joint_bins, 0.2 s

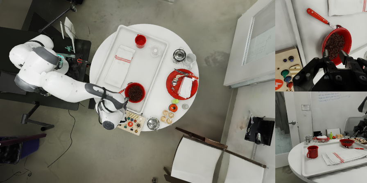R joints -38 32 11 -109 34 130 -32, 580 -187 123, 17 49 -85, 29 80 52, 30. Camera 675 -247 1351, -2 11 -99, 99 15 0

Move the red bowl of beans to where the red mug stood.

126 131 128 130 129 128 126 90
